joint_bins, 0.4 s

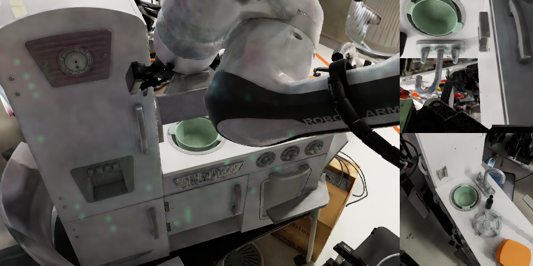R joints 15 4 1 -113 -33 145 55, 673 140 371, 58 -16 -80, 29 96 2, 88. Camera 213 417 737, 59 -45 -67, -60 -80 0

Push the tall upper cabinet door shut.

128 128 128 127 126 129 128 255
